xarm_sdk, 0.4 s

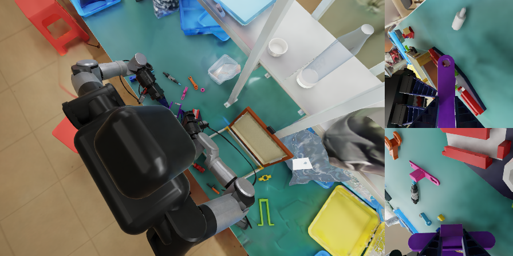R 255 181 71, 26 74 -62, -60 -38 -70, 22. L 203 255 74, 0 -88 -48, 40 44 -80, 18. Camera 118 -109 1044, 13 19 -97, 81 -58 0
right.set_servo_cartesian([255.2, 180.6, 71.4, -131.4, 20.1, -36.5])
right.set_gripper_position(179)
left.set_servo_cartesian([202.7, 255.0, 74.2, -120.9, 20.6, 168.4])
left.set_gripper_position(152)

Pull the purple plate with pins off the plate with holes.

right.set_servo_cartesian([255.0, 180.7, 71.3, -131.4, 20.2, -36.4])
right.set_gripper_position(0)
left.set_servo_cartesian([199.0, 264.1, 65.5, -123.0, -2.0, 166.1])
left.set_gripper_position(0)
